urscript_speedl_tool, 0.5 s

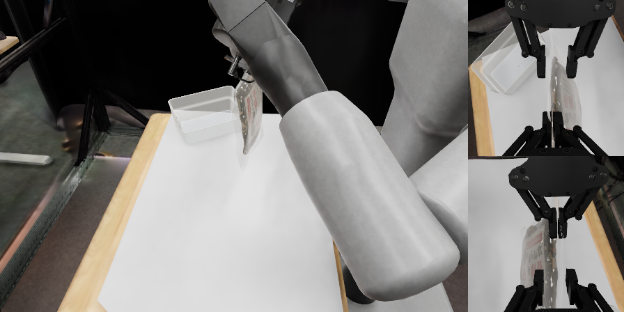R 56 320 688, -44 68 -59, -90 -29 34, 23. L 30 326 639, 6 67 74, 90 29 -34, 2. Camera 680, 0 66 75, 100 0 0

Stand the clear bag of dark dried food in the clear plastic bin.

speedl(in_tool([0.001, -0.001, 0.020, 0.00, 0.00, 0.00]), a=5) # right
rq_move(255) # right
speedl(in_tool([0.000, 0.000, 0.000, 0.00, 0.00, 0.00]), a=5) # left
rq_move(255) # left
